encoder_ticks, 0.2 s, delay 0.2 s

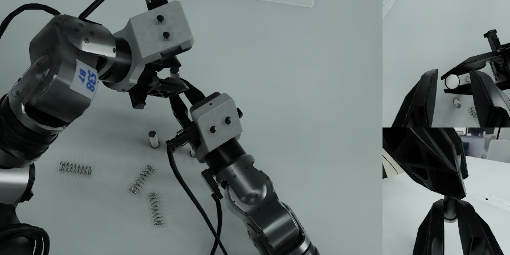R joints -33 -8 31 -11 20 20 -2, 336 71 168, 74 68 -2, 68 -74 -1, 12. L joints -78 49 -29 -5 -16 82 -65, 337 68 202, 29 -58 -76, -89 -46 1, 31. Camera 104 10 705, 32 5 -95, 17 -99 0
1671,1957,2405,1922,2281,2273,2023,12,1157,2605,1718,1995,1866,2978,1310,31

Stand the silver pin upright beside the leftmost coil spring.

1671,1957,2404,1922,2281,2273,2023,0,1153,2612,1715,2002,1867,2972,1303,0
